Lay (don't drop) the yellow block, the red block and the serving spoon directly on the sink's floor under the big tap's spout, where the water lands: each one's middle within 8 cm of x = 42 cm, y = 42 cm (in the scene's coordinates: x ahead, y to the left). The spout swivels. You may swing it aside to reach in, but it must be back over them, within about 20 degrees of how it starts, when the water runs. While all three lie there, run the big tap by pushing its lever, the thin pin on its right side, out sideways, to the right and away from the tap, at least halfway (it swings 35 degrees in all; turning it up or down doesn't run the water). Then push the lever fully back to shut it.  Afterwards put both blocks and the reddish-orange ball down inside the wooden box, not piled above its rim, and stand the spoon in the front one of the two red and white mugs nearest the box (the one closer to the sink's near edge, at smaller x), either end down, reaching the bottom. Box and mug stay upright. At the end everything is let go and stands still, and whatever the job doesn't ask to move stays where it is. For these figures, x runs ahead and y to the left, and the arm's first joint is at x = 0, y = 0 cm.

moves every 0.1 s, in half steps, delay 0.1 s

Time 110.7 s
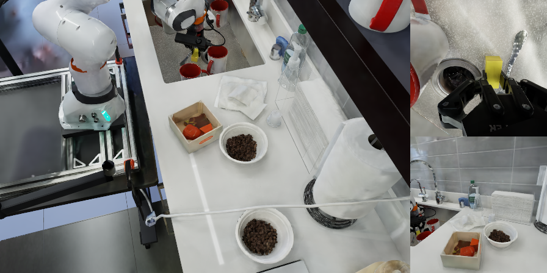C557 R491780546502600507405500530029e454620494

hold
hold
hold
hold
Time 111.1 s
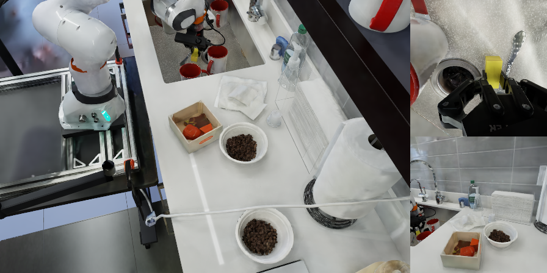C557 R491779546502600507405500530029e454620494

hold
hold
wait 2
R501480502508502493490
R501458502515502487490
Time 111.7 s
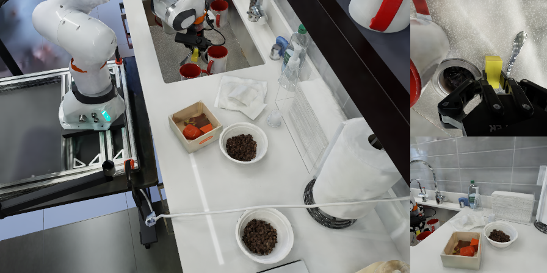C557 R491779546502600507405500530029e453619494

R501418502523502480490
R496386501528500476490
R490352495528500476490
R487330485525500479490
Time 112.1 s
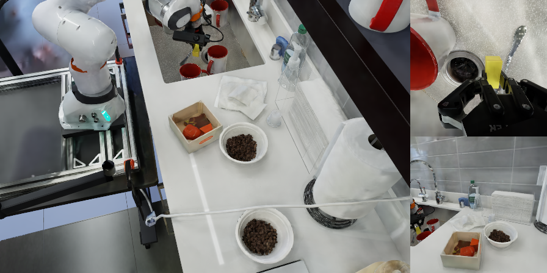C557 R492767547513598517405507531029e451610490

R484318463518500485490
R479312444514500491490
R478324408506504498490
R479338379501508504490
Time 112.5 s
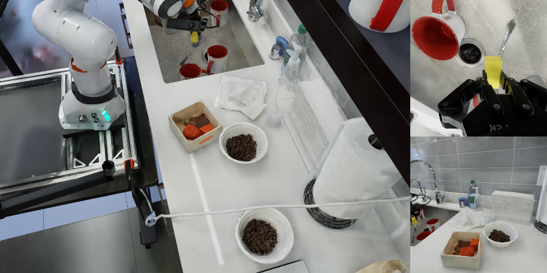C557 R491743543519595524406511533029e443593477

R486370344494516513490
R495396325490520516490
R501418312489524518490
R503430312490526520490
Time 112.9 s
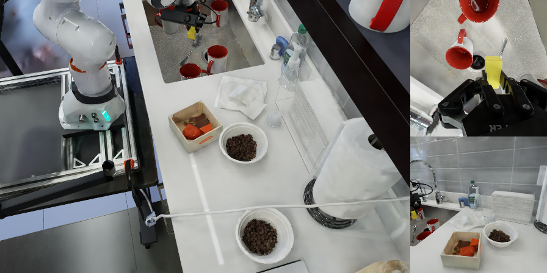C557 R491727520514597518410505543029e433578457

R504436315489526518490
R507438317490526516490
R509440318492528513490
R510444320493530511490e401486398
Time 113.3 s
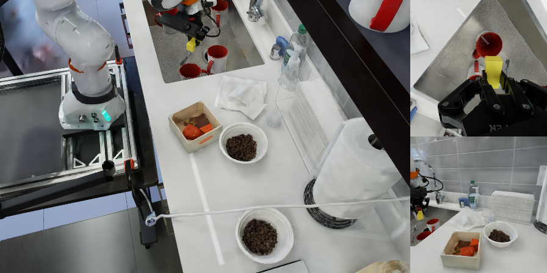C557 R492719492504599510417498555029e424572439

R510446322494532506490e396494414
R512448321492530503490
R514452319494528500490
R516454318495528497490
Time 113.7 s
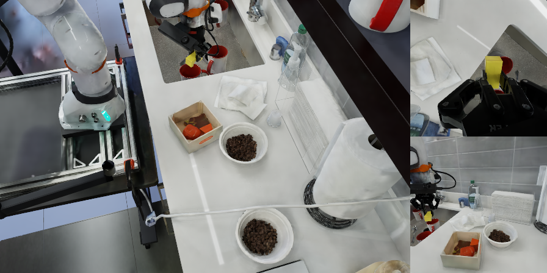C557 R493713465500600506428495569029e412571427

R517458315496530495490
R518460313496528493490
R517476322494526494490
R517490328494522494490
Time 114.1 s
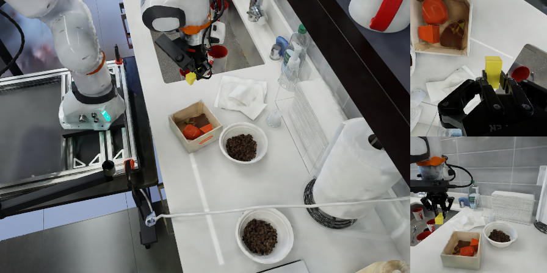C557 R494708438501600505441497581029e401572422

R514522365494514496490
R512548395494506496490
R515554430494500496490
R519552449492496496490
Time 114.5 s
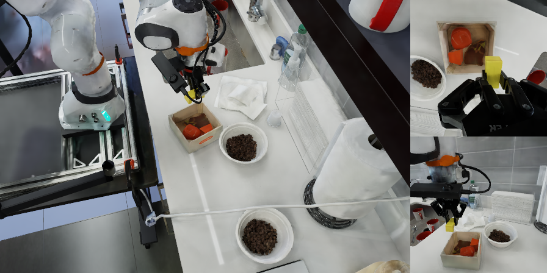C557 R494711422503600506448496585029e401573422

R521538461492496496490
R522522470492496496490
R523512475494496496490
R526506477494496494490
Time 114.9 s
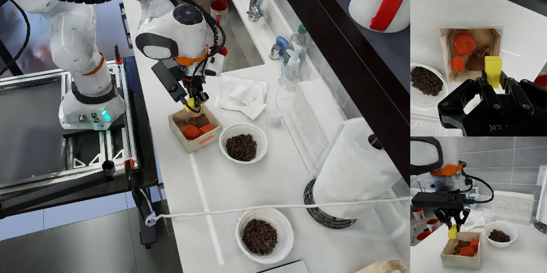C557 R493716421501600505448497585029e406572422

R526502477496496493490
R526502477496496493490
R520504479495496497490
R513504483
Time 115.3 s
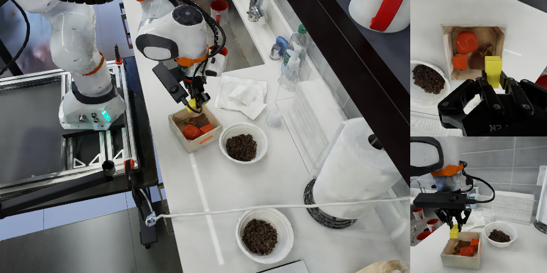C557 R495716419504600504447499585029e408572423

R509502489
R504500494
hold
hold
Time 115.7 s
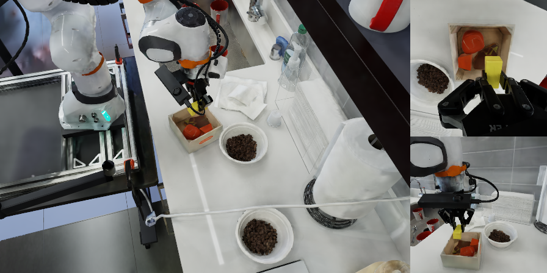C557 R497716417503600502446500584029e410571423

R497498505
R497498505
R497498503
R497498503
hold
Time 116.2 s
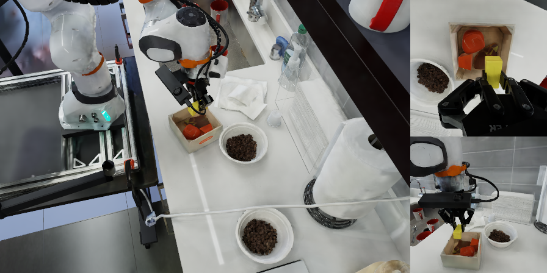C557 R497716417503600502446500584029e410571423

R497498503
R497498503
R497498503
R497514503501502497490
R497528503501504497490
R497540503
R498550501
R500556500
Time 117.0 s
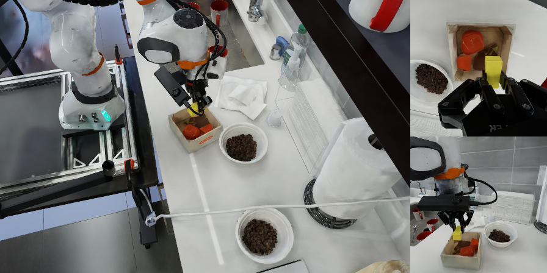C557 R496719418505600502447501585029e413571424

R504560501
R504558501
R506556498
R505548496
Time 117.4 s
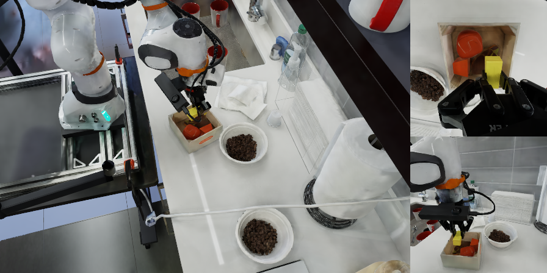C557 R496726419505600503448500585029e422572425

R506540494
R508528493
R510516492
R512510492
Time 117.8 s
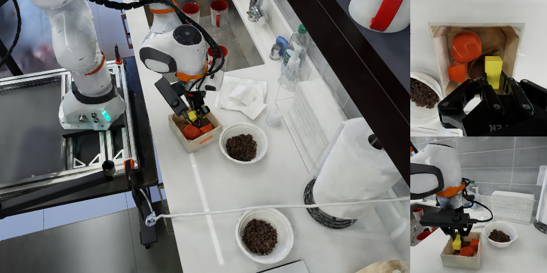C557 R495730419504600503448499585029e428572427

R512506492
R510506492
R510506492
R509506495
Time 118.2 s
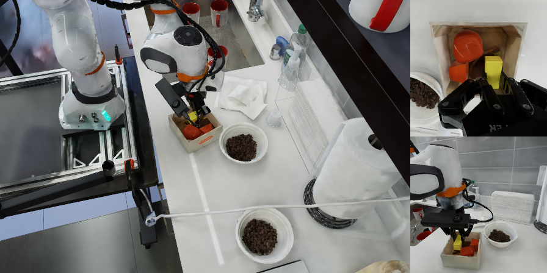C557 R496730418505600503447500585029e429573427

R507506496
R504504499
hold
hold
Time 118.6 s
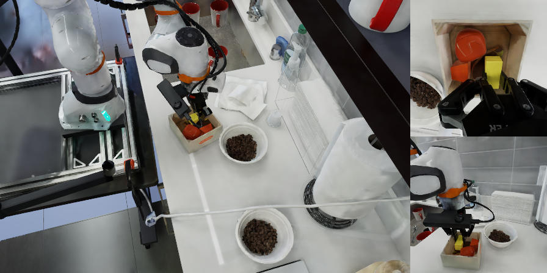C557 R497731418504600502447500585029e431573428

hold
hold
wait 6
R498498501499500498514
R498498501499500498510
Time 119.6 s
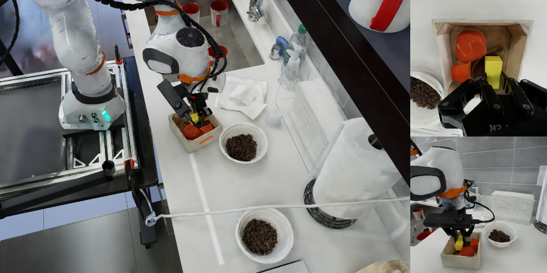C557 R497731418504600502447501585029e431573428

R498498501500500500510
R496498501
R496498501
R496498501
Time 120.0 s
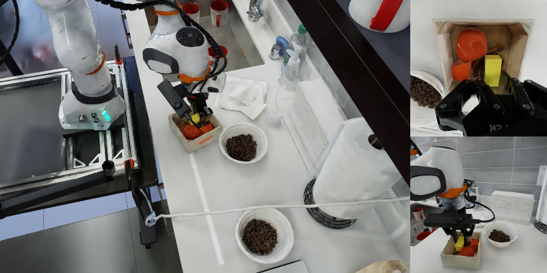C557 R497731418505600502447501585039e431573428

R496498501
R496498501
R496498501
hold
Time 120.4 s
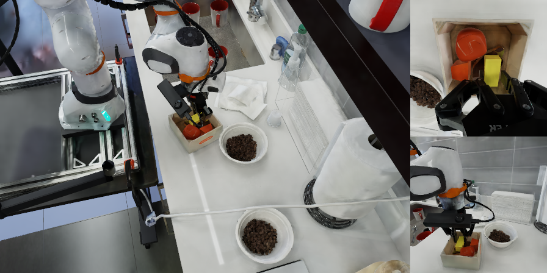C557 R497731418505600502447501585039e431573428

hold
hold
hold
hold
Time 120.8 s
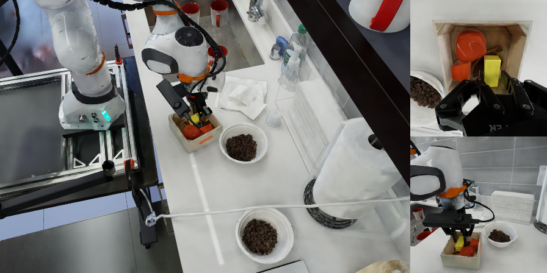C557 R496731418505600502447501585039e429573427

hold
R498482501
R497462499
R499428496
R499400496
R495392535503498497500
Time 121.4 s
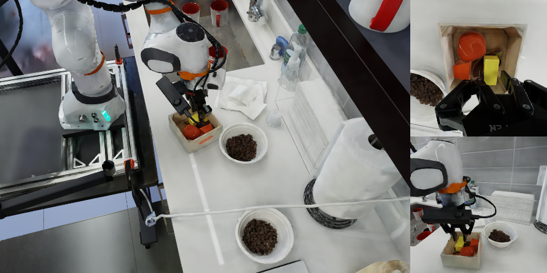C557 R496725417503600501447501585039e420572425

R491394575503492497500
R480428625504486499494
R470464657504480499494
R464492676504478501493
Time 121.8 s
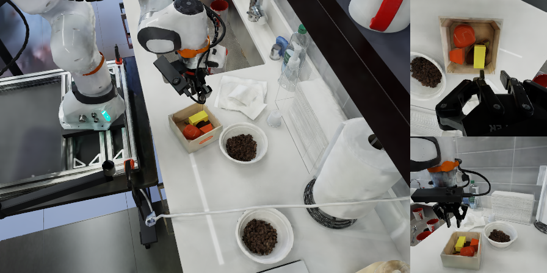C557 R495712429504600502442501581033e404572423

R462508685508476504500
R464516685508478504500
R470520683507478502500
R474530681508478499500
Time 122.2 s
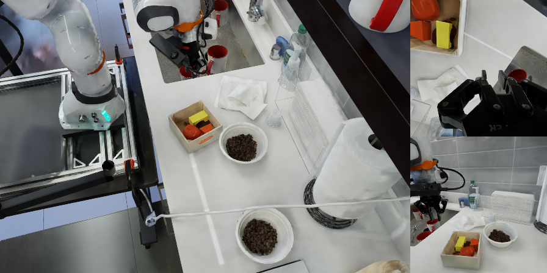C557 R489712456503600504432499574030e403572423

R476542683508478497500
R480554681508478497495
R484562680507478496495
R486572680509480495500
